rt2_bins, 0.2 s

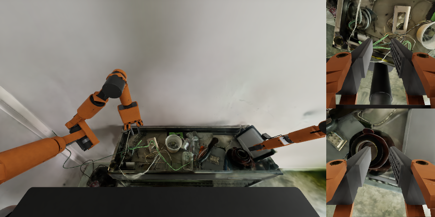R 361 -518 189, 27 8 -96, 26 -97 -1, 28. L 408 152 288, 0 0 -100, 35 -94 0, 27. Base. Camera 56 0 795, 73 0 -69, 0 -100 0

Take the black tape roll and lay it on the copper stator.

0 131 124 153 123 138 129 153 128 128 128 128 128 128 152 128 128 128
